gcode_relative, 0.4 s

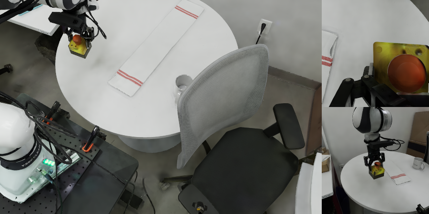R 480 178 151, -29 -3 -96, -19 98 2, 76. Camera -7 -526 1098, 38 23 -90, 51 -86 0

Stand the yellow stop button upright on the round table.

G91 G1 X10.1 Y15.0 Z-56.9 A0.0 B0.0 C0.0 S35.5
